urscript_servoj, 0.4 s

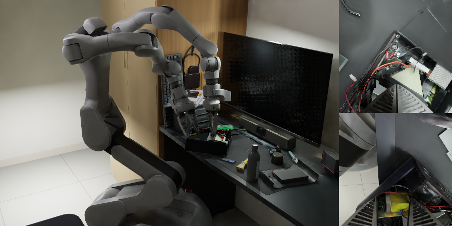R joints 18 16 -121 -95 19 -60 58, 460 92 67, 41 -21 -89, 64 76 11, 48. L joints -39 -20 -166 -80 113 42 16, 565 115 80, 11 -13 -98, 62 -77 17, 0. Camera 964 -1600 818, -32 88 -34, 94 35 0
servoj([0.3217, 0.2758, -2.1147, -1.6515, 0.3355, -1.0494, 1.0113]) # right
rq_move(153) # right
servoj([-0.6779, -0.3539, -2.8930, -1.3978, 1.9670, 0.7331, 0.2756]) # left
rq_move(255) # left

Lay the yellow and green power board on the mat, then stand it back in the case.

servoj([0.3420, 0.2675, -2.1029, -1.6647, 0.3385, -1.0459, 1.0257]) # right
rq_move(243) # right
servoj([-0.6767, -0.3516, -2.8941, -1.3953, 1.9705, 0.7327, 0.2746]) # left
